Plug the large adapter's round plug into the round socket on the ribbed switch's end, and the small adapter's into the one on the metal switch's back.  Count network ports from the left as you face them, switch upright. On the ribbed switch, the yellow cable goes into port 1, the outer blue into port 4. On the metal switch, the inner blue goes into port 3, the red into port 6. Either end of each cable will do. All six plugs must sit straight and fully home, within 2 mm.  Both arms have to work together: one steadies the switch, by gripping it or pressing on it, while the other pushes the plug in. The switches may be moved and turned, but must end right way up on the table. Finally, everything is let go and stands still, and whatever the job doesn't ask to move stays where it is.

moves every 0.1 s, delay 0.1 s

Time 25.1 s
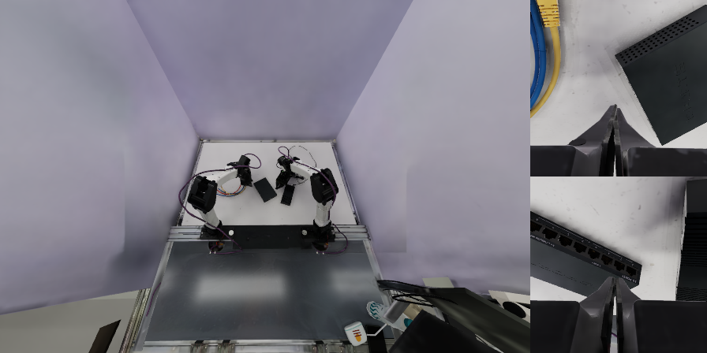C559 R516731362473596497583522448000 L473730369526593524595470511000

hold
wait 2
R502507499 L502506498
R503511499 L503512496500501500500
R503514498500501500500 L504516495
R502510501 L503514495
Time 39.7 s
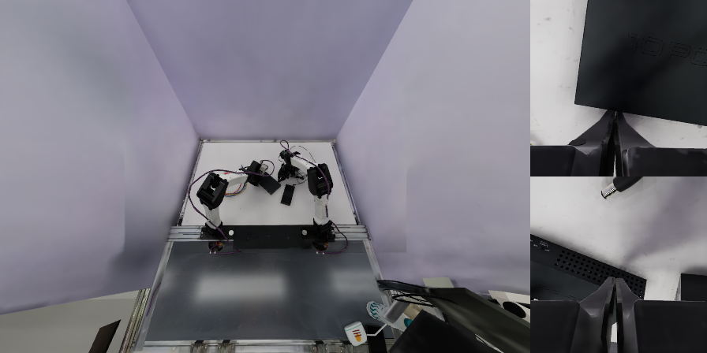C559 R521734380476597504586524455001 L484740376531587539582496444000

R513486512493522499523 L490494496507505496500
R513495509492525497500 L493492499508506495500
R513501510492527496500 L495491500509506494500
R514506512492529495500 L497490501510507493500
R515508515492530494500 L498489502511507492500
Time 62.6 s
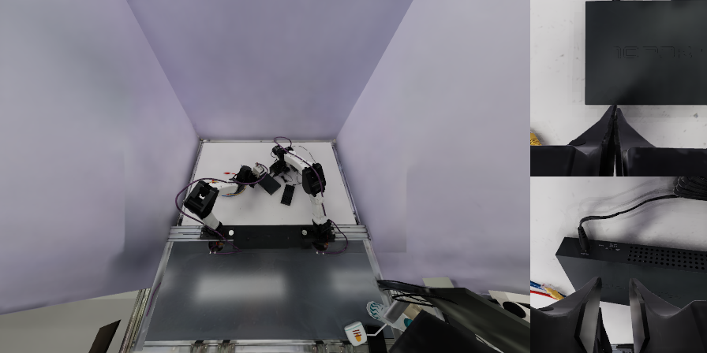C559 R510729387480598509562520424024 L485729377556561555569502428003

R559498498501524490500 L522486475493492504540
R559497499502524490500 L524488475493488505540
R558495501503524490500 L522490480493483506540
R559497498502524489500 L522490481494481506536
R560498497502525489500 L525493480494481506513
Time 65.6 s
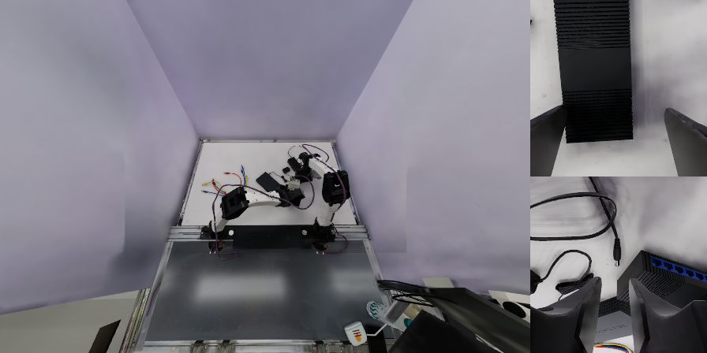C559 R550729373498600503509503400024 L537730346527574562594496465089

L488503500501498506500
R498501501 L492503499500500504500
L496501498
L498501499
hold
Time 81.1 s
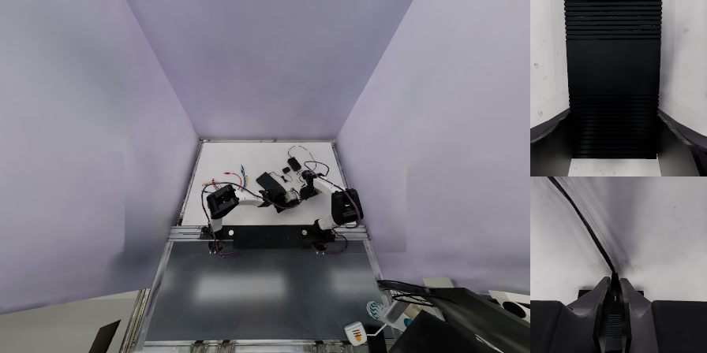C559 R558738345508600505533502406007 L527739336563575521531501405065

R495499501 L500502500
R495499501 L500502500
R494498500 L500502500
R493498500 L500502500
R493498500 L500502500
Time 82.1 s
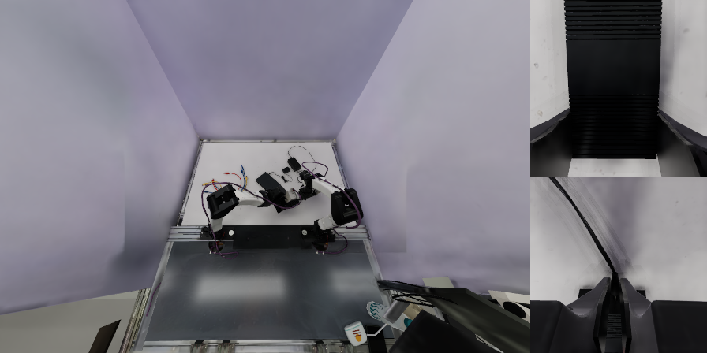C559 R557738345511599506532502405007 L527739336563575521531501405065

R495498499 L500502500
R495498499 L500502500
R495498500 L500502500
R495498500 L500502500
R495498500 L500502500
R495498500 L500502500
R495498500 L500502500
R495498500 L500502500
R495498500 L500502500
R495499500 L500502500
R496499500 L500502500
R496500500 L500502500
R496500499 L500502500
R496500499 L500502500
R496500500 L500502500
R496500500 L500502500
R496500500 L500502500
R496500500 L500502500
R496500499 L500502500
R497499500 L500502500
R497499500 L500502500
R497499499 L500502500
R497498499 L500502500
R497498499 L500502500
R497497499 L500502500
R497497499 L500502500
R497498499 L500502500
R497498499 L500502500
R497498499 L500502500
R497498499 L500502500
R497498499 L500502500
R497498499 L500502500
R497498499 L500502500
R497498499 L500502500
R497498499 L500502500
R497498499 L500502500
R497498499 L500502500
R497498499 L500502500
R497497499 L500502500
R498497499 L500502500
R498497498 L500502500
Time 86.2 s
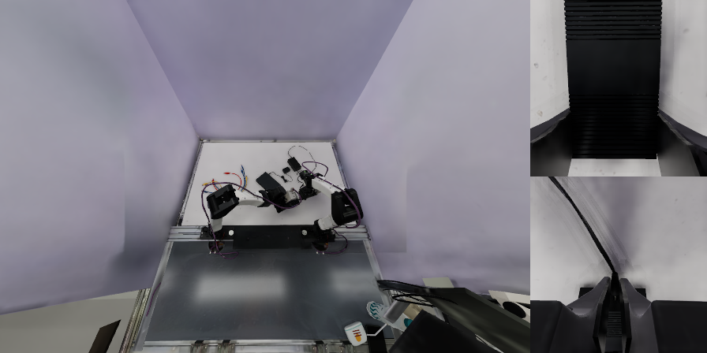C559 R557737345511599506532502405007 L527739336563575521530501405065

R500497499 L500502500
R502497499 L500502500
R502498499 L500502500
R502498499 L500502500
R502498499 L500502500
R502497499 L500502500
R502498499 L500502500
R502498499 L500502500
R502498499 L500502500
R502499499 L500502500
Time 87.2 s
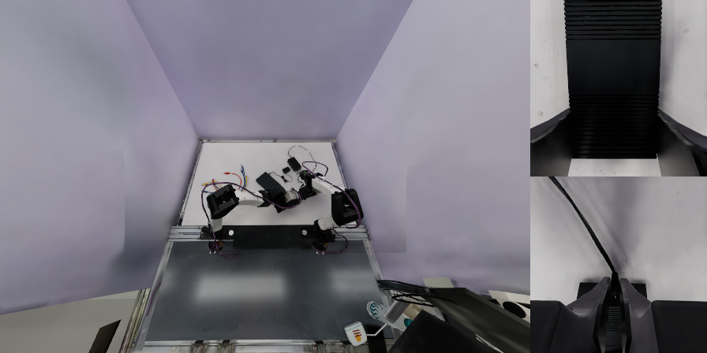C559 R556737345509599506532502405007 L527739336563575521530501405065

R502500499 L500503500
L499503500
R502501499 L499503499
R502501499 L499503499
R502501500 L499503500
R501501500 L499503499
R501501500 L499503499
R500501499 L499503499
R498502498 L499503500
R496502498 L499503500
R494502497 L500503500
R492502496 L499503499
R490502496 L499503499
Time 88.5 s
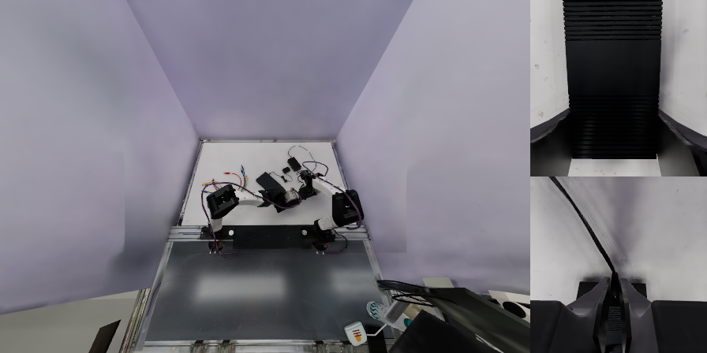C559 R556736345508599506533503406007 L528739336563575520530501405065

R492502497 L499503499
R490502496 L499503500
R489502496 L499503500
R487502496 L499503500
R487502496 L499503500
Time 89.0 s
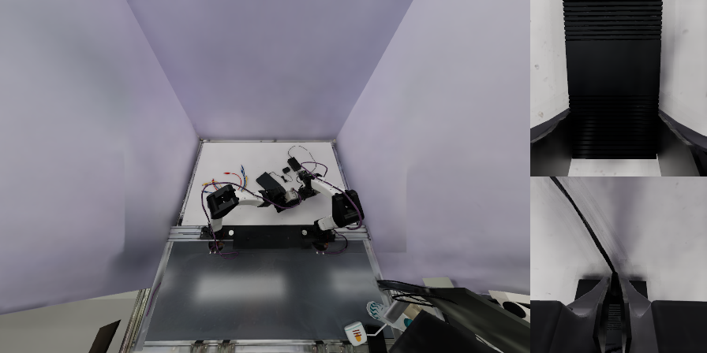C559 R555736344511599507532503405007 L528739336563575520530501405065

R488502496 L499503500
R488502496 L499503500
R488502496498499502494 L500503500
R488502496498499502494 L500503500
R488502496499499502494 L499503500
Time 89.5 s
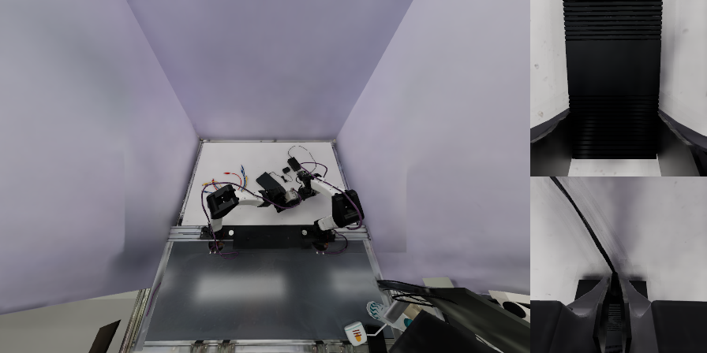C559 R555736344512599507531503405007 L527739336563575520530501405065

R488502496499498503494 L499503500
R488502496498498503494 L500503500
R488502496498498503494 L500503500
R488502496498498503494 L500503500
R488502496498498503494 L500503500
R488502496498498503494 L500503500
R488502496498498503494 L500503500
R491502497498498503494 L500503500
R494503498498498503494 L500503500
R496503499498498503494 L499503500
R498503500498498503494 L500503500
R498503500498499503494 L500503500
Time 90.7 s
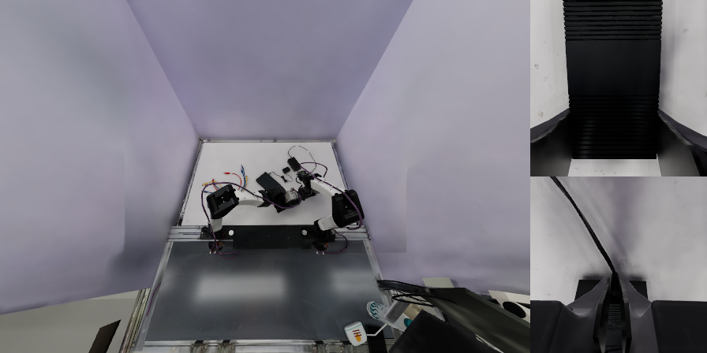C559 R555736344512599507531503405007 L527739336563575520530501405065

R498503500 L500503500
R498503500499499501518 L499503500
R498503500499499501518 L499503500
R498503500500499501516 L499503500
R501503503 L500503500
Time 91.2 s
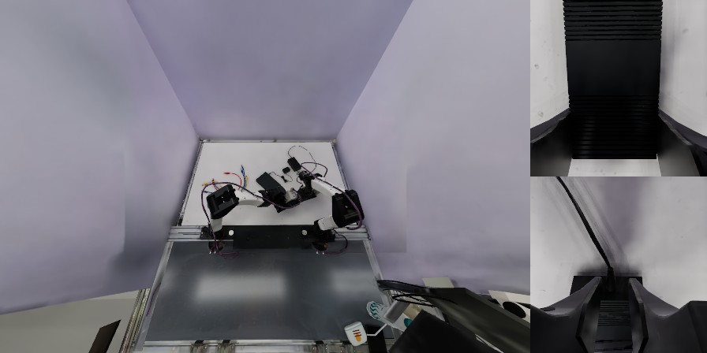C559 R554736343508600504532501405023 L527739336563575520530501405065

R501503504 L500503500
R501503504 L500503500
R501503504 L500503500
R501503503 L500503500
R501502503 L500503500
R504489503 L500503500
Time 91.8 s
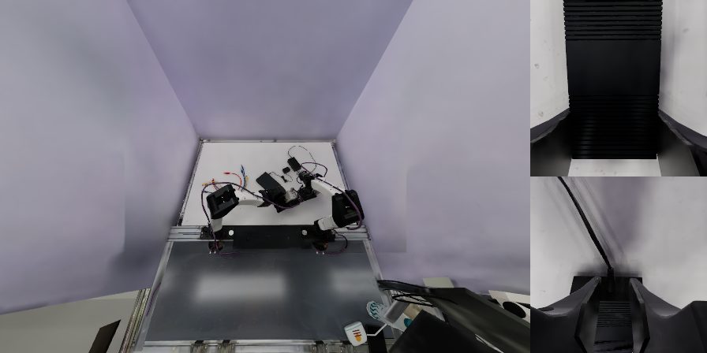C559 R554736343508600505532502405024 L527739336563575520530501405065

R506475503 L500503499
R509464513 L500503500
R511454523 L500503499
R514460521500501497500 L500502500
R522472522497501493500 L500502500
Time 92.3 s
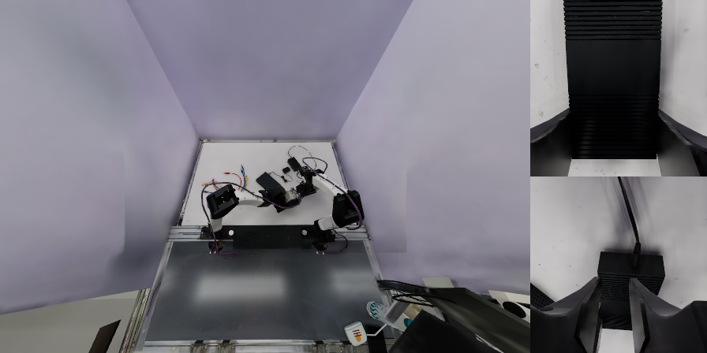C559 R551727350501600510534509406024 L527739336563575520530501405065

R526483521494502491500 L500503500
R527484528494502490500 L500503499
R527482534496502491500 L500497500500502500490
R527480535497501491500 L499492500
R527481534497502491500 L499487500500504500490
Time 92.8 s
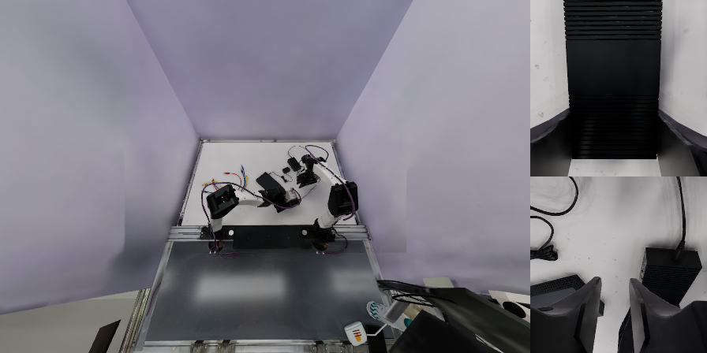C559 R553720364500600509534508406024 L527739336564574520530501405065

R528481533496502491500 L499485501500508500490
R528481533496502491500 L499483502500511500490
R528482531496502491500 L499481504500512500490
R527487516495502490500 L500480506500516499490
R524492501495502490500 L502478508500519498490
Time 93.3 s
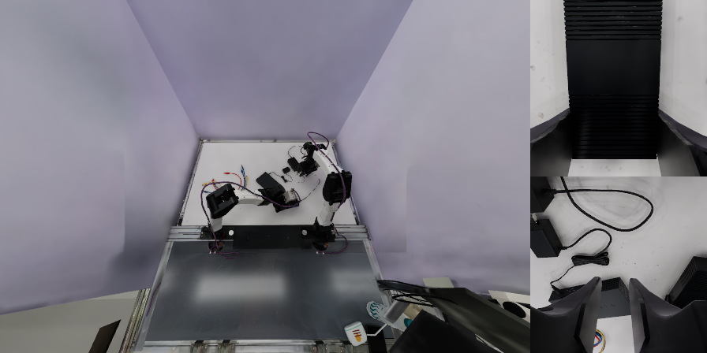C559 R555714382500599510534510407024 L526739336564576513521500402065

R523496490495502491500 L505478508500523497490
R523496489495503491500 L509478506501525496490
R522496492497503491500 L511479504501527495490
R522496493497503491500 L511479502501528494490
R521496495498503491500 L512479501500528494490
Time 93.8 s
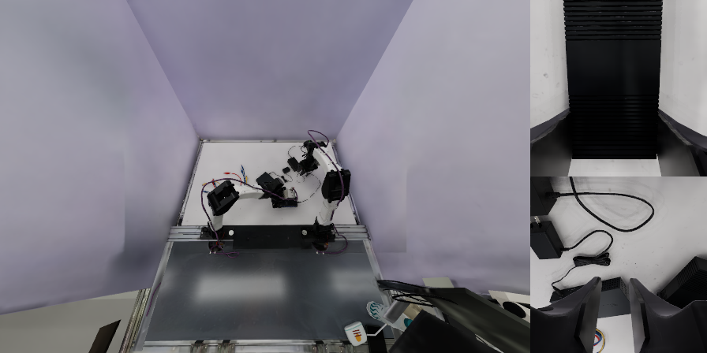C559 R556714381501600507535506406024 L524738339563578498498499400065

R518496497499502492500 L511479501500528494490
R513497499500501493500 L512478501500528494490
R508498500500501495500 L511478500499527494490
R504499501501500497500 L510478500499526494490
R501499501 L509478499499525494490
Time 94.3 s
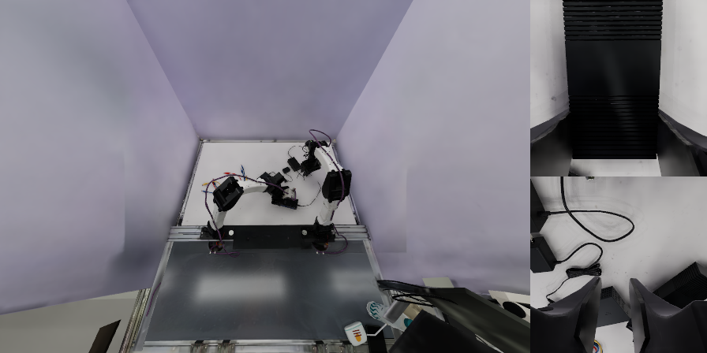C559 R560713380508600505533502406024 L525739342560578480470498405065

L508478498499524494490
L508478498499523494490
R498500501 L508478497498522494490
L507478498498521494490
L507480498498520494490
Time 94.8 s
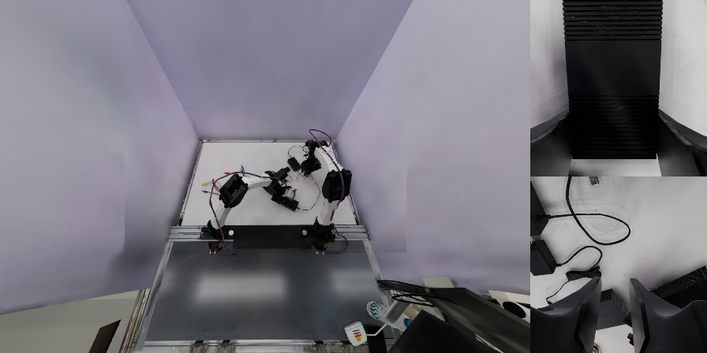C559 R561713380509599505533502406024 L527739343553578466448498415065

L506482498498519494490
L506484497497517494490
L506486496497516494490
L505489495497512495490
L505492494497509495490
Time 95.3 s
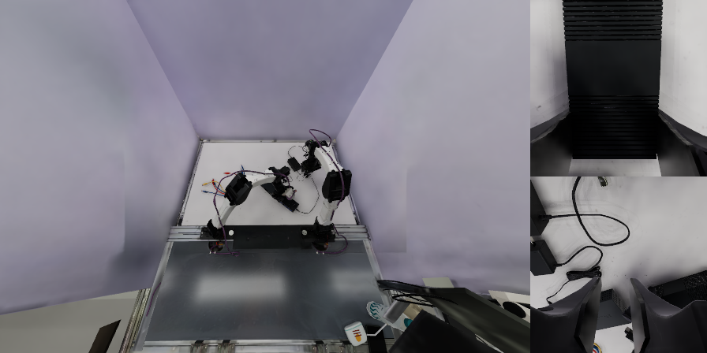C559 R561713380509599505533502406024 L528739345547577456432499427065

L504494494497506496490
L504496494496504497490
L504499495496503497490
L504501495496502497490
L504501495496502497490
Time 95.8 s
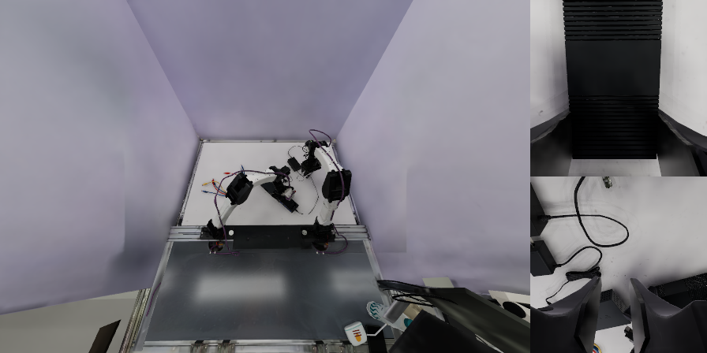C559 R561713380509599505533502406024 L528739345545576454428501430065

L504501494497501498490
L504501494497501498490
L504501494497501498490
L503501494497501498490
L503501494497501498490
L503501494497501499490
L503501494497501499490
L502501496
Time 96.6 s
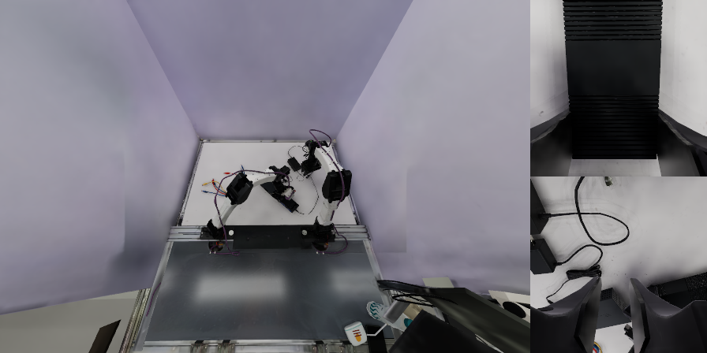C559 R561713380508600505533502406024 L528739345546575453428500430065

L502501496
L502501496
L502501497
L502501497
L502501497
L502501497
L502501497
L502501497
L502501497
L502501497
L502501497498501499524
L502501497498501499524
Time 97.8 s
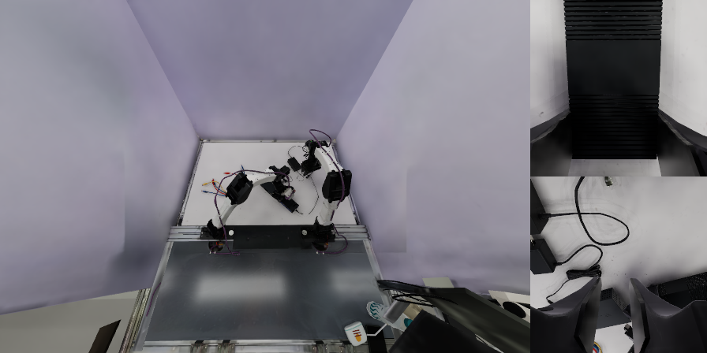C559 R561713380508600505533502406024 L528739344547575452428500430066

L501501497499501500521
hold
L498501501
L498501501
L498501501
L498501501
L498501501
L498486501
L497471502
L497453503
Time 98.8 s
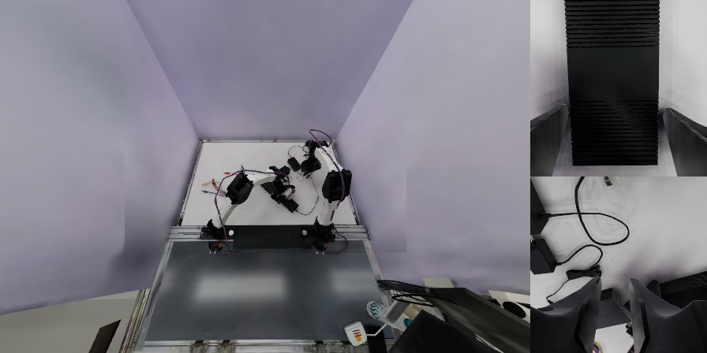C559 R561713380508600505533502406024 L529739343548572450427500431088

L497437504
L494433509503495498500
L487438511503490498500
L478451514503483497500
L475452522505476495500
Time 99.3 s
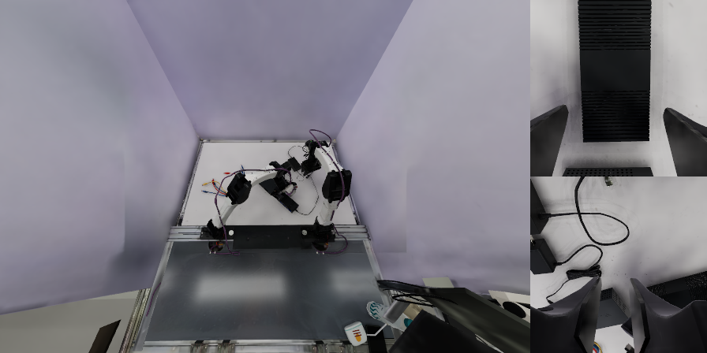C559 R561713380508600505533502406024 L528729344546573450429496430088

L475455530508471493500
L481457537511469491500
L486460539512468490500
L487463540512468489500
L487463542512468489500
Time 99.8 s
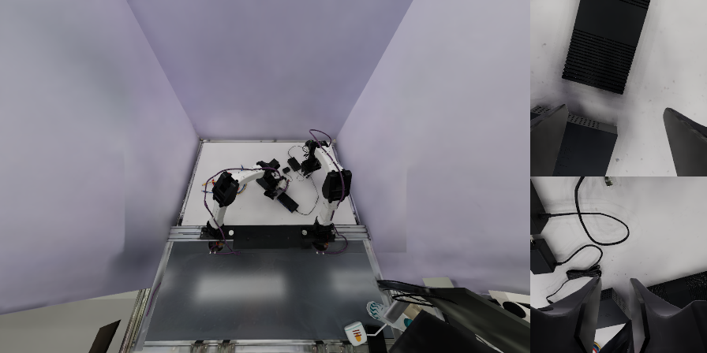C559 R561713380508600505533502406024 L516725349557574466454495412088

L487462543513468489500
L486460545513467489500
L485460544514467489500
L484459544514467489500
L483459544514467489500
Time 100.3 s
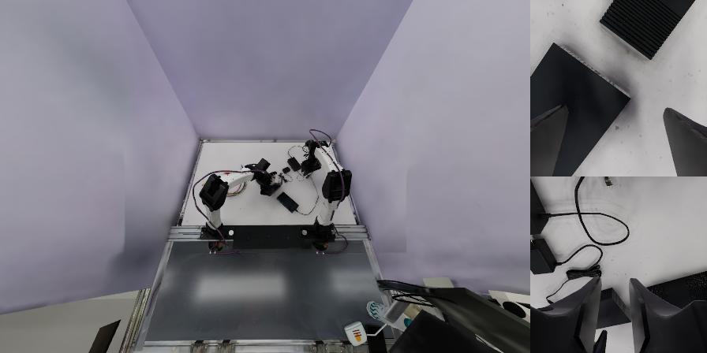C559 R561713380508600505533502406024 L508725357567574491486500401088

L483459544514467489500
L482459545514466490500
L481459545514466490500
L480458545514466490500
L478458545514466489500
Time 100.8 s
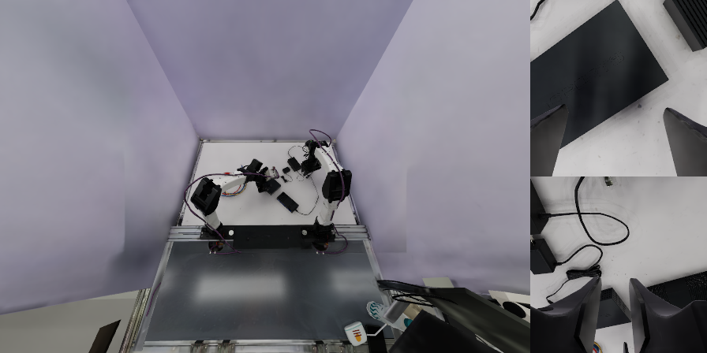C559 R561713380508600505533502406024 L499724366566573518521505402088

L477457544515465489500
L476457544515465489500
L476456544515465490500
L475456545516465490500
L474458545516465490500
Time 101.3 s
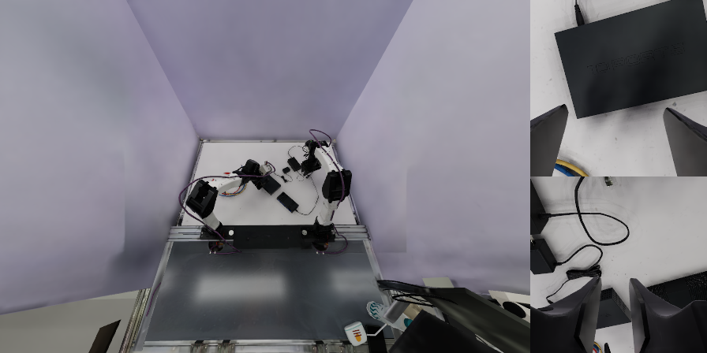C559 R561713380508600505533502406024 L491723376556571543553509416088

L472460543516465490500
L472461542516464489500
L471462543517464489460
L470464543517464489460
L469468544517464490460
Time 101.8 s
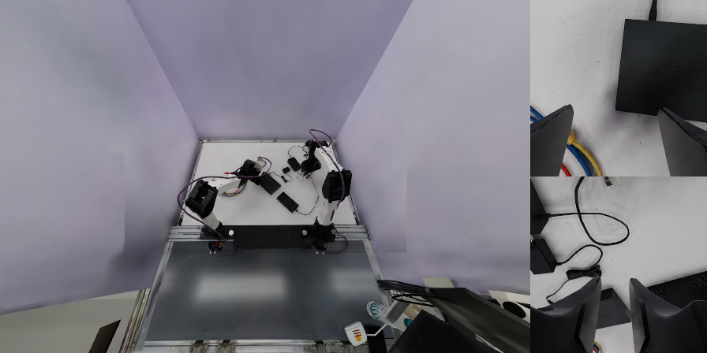C559 R561713380508600505533502406024 L482724384539567563578512439064

L468473544516464490478
L467481542515464491482
L466487541514463492492
L466487540514463492500
L466486540515463492500
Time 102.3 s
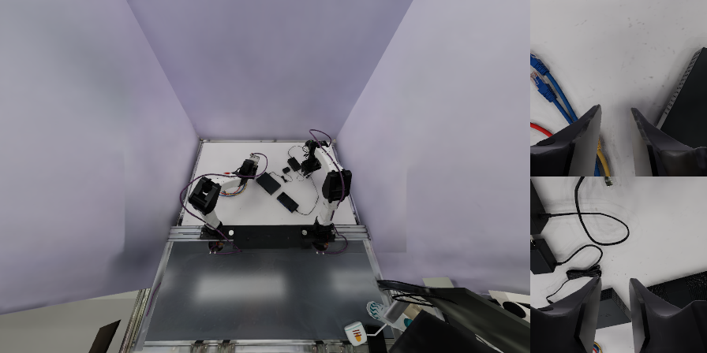C559 R561713380508600505533502406024 L472727394516563576595512470028

L466482542516463491500
L467478545518463491500
L477468541519471491500
L479466539519473492500
L481465536519475492500
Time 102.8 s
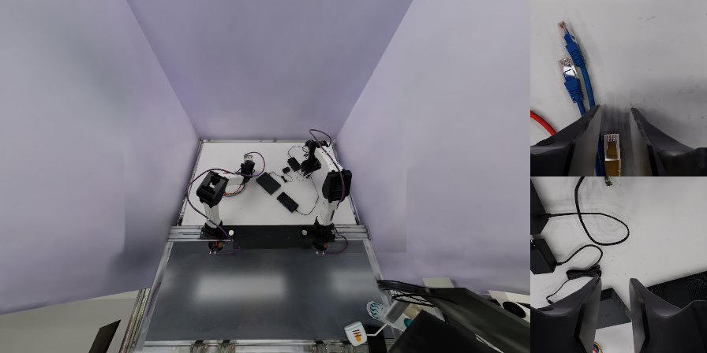C559 R561713380508600505533502406024 L462737400490562578599513503028

L481467537518475493500
L483467533517479494500
L484468529516481494500
L483470526514482495500
L483472526513483495500
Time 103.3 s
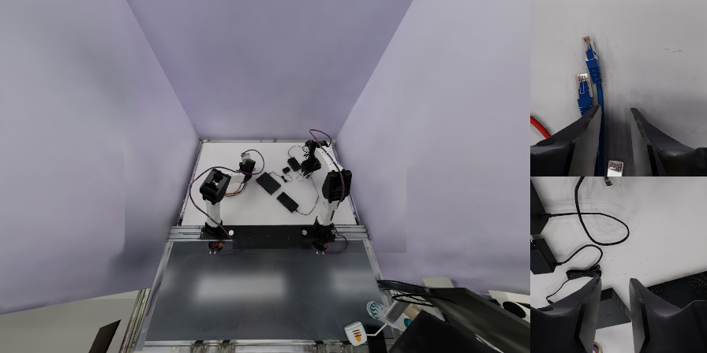C559 R561713380508600505533502406024 L458738405478558579597509521028

L484471525513484496500
L484473522512485497500
L484474520511485497500
L484476520511485498500
L485476517510487498500
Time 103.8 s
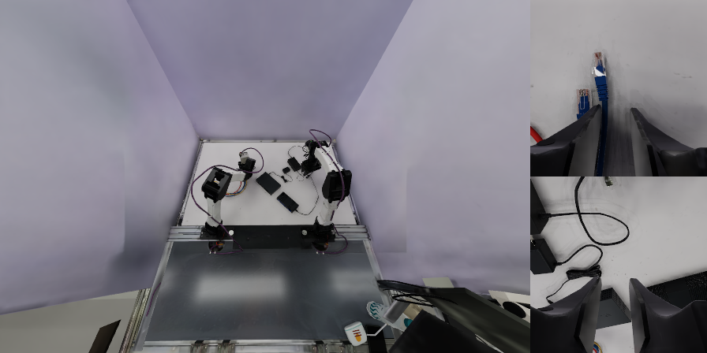C559 R561713380508600505533502406024 L456738409471555578595506531028

L486476515509489499500
L487476512508491499500
L488475512507492499500
L488475512507492499500
L488475511507493500500
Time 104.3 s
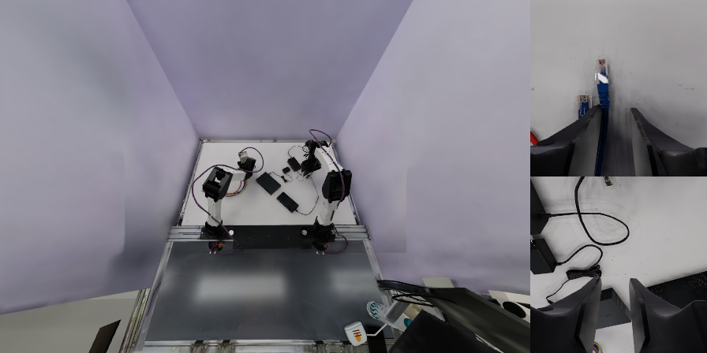C559 R561713380508600505533502406024 L455738411468554578593504536028

L490476511508494499500
L496478509507496499500
L501481507506498499500
L503482507506499498500
L503486505504500498500
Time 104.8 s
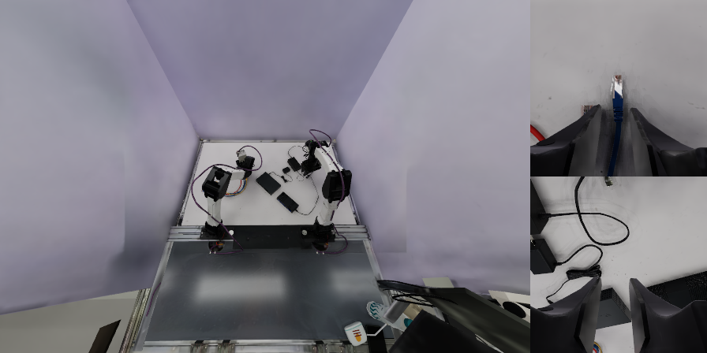C559 R561713380508600505533502406024 L451735412462551577591505542028

L504489503503501498500
L504492502503501498500
L503495502
L503499501
L502502499
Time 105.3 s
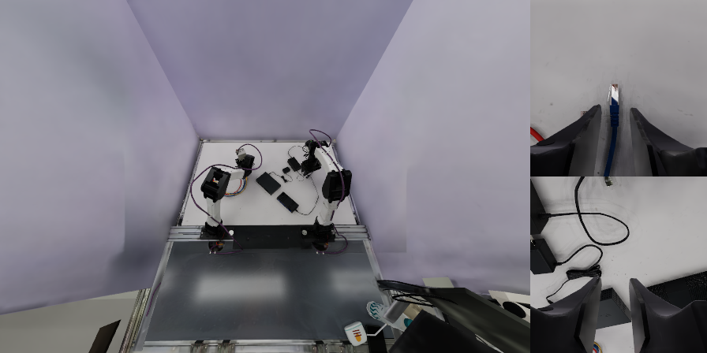C559 R561713380508600505533502406024 L452731414463549579591501542028

L502503498
L501504498
L501504498
L500504498
L501504498
L500504498
L500504498
L500504498
L500504498
L500504498
L500503498
L500502499
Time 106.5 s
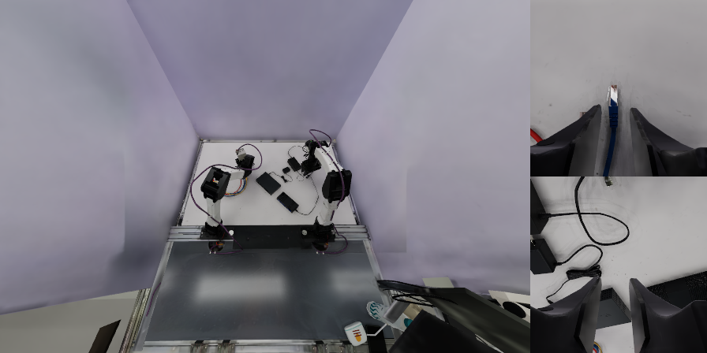C559 R561713380508600505533502406024 L452731414463548579591501542028

hold
hold
L499503501496499499500
L497505502494499498500
L496507503491498497500
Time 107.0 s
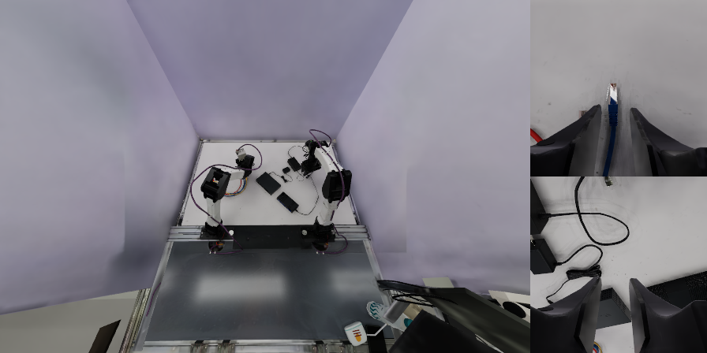C559 R561713380508600505533502406024 L452732413463550579591501541028

L495507506491497496500
L494511506492497497500
L494518503493497498500
L495524499494498500500
L496523499495498500500
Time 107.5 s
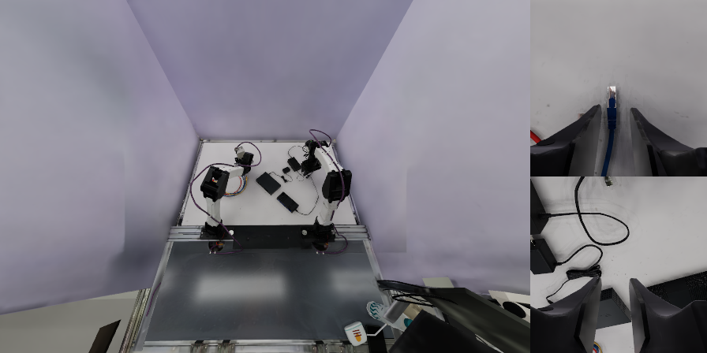C559 R561713380508600505533502406024 L451732415465555575590499543028

L496520501497498500500
L496519501497498500500
L496518502
L496516502
L496513502
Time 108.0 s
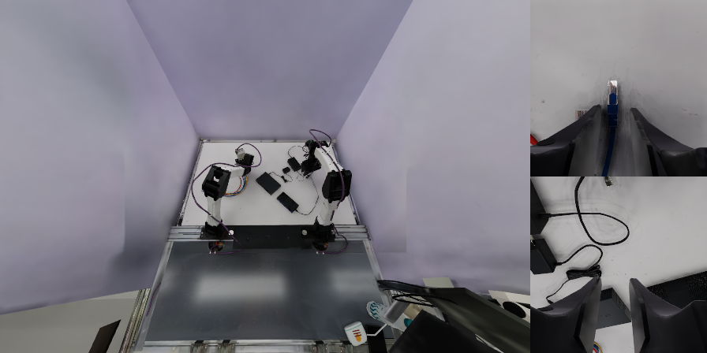C559 R561713380508600505533502406024 L451736414465557574590501543028

L496510503
L496510503
L496510503
L496509503
L498504503
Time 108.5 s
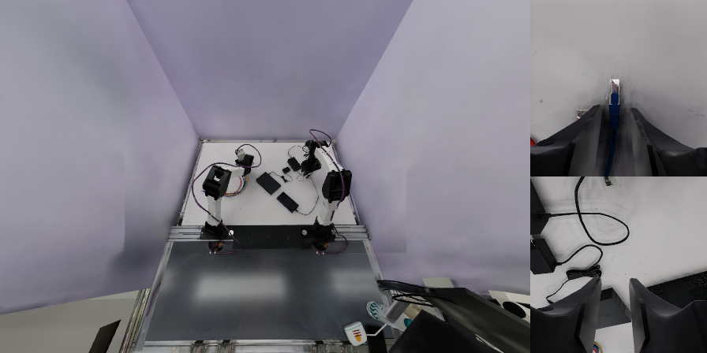C559 R561713380508600505533502406024 L451738414464558573590501543028

L498503501
L499503500
L499503499
L499503499
L500503498
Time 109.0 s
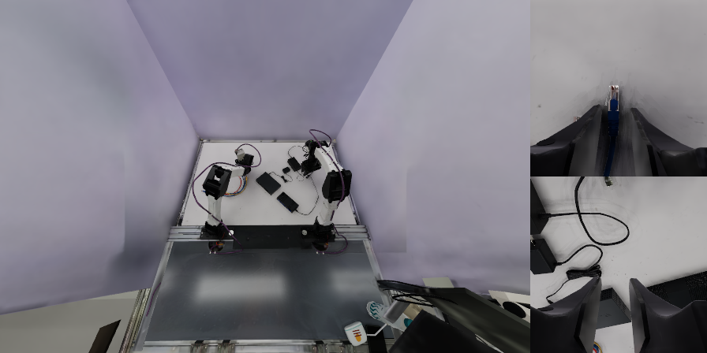C559 R561713380508600505533502406024 L451738415464558573590500544028

L500503498
L500503498
L500503498
L500503497
L499503497
L499503497
L499503497
L499502497
L500503497
L500502497
L499502497
L499502497
L499502497
L499502497
L499502497
L499502497499501501472
L500502498499501501472
L500502498500501501481
L500502498499501500492
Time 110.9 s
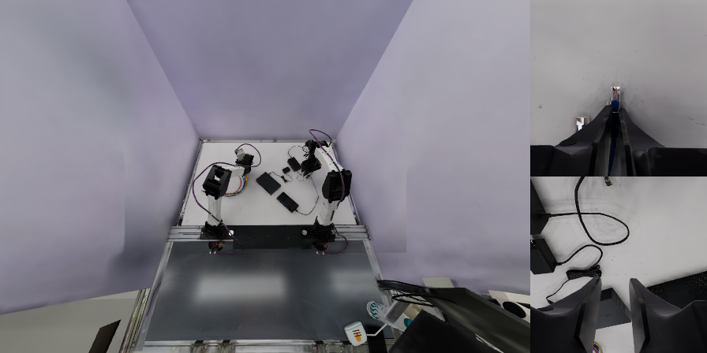C559 R561713380508600505533502406024 L450738415463558573589501545008

L501502498499501500492
L501502498499501500492
L500502498
L500502498
R488496508502496506500 L500497498
R475492516504493511500 L500492498
R472491518505492513500 L500490498
R465490525506490516500 L501485498501505500492
R458492525506487518500 L503481497501511500492
R461494523505488516500 L503480497502512499492
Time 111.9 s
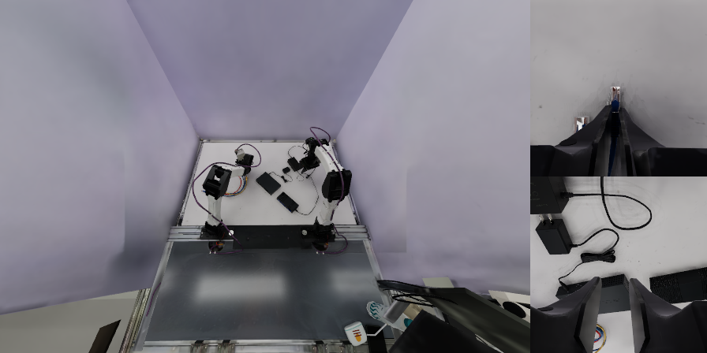C559 R556709385498599510537510408024 L450738415464558573590501543008

R457492524506487518500 L505474500503516499492
R455490524507486519500 L507468504506520498492
R459491522506488517500 L507467506507518498492
R456491522508485518500 L510460508509521497492
R454491521509484520500 L513453511512523495492
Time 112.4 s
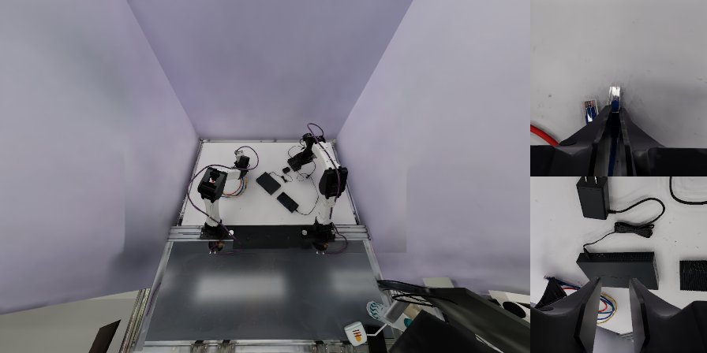C559 R544707392479597516545524414024 L451738409479563575597503525008

R450490523511481522500 L515448512514527494492
R447489524512480523500 L516443513516529493492
R445488524513479524500 L518440517518530493492
R445487522513479525500 L519440519519530493492
R446488519514479525500 L519442518520531493492
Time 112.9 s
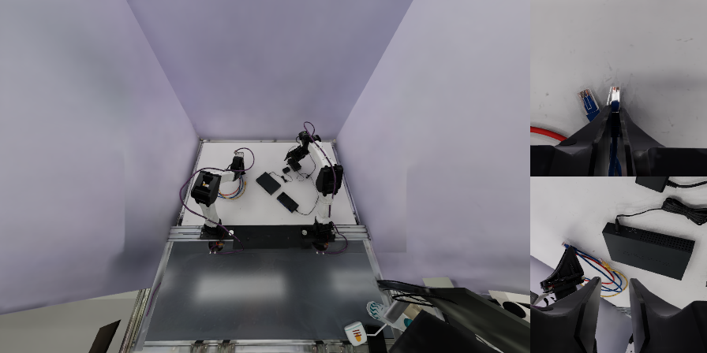C559 R530705399456588519552542426024 L452735405504565576600498496008

R448488517514478525500 L519444516520531493492
R451489514515478525500 L519445514520531493492
R453489513516477525500 L520443514521532492492
R454489510517477525500 L520442514521532492492
R455489508517477525500 L520442512521532492492
